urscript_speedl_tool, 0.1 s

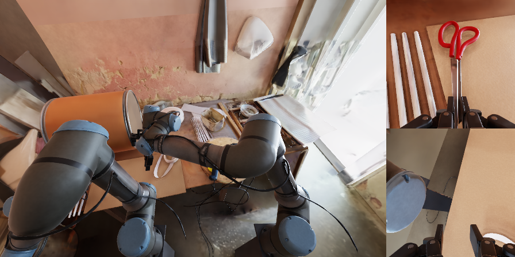R -252 719 412, -17 84 -52, -41 42 81, 38. L -620 851 351, 17 81 56, 99 -14 -9, 11. Camera 911, -1 72 69, 100 1 0

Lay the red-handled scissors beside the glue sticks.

speedl(in_tool([0.000, 0.000, 0.000, 0.00, 0.00, 0.00]), a=5) # right
rq_move(145) # right
speedl(in_tool([-0.084, -0.221, -0.063, 0.64, 0.23, -0.49]), a=5) # left
rq_move(255) # left
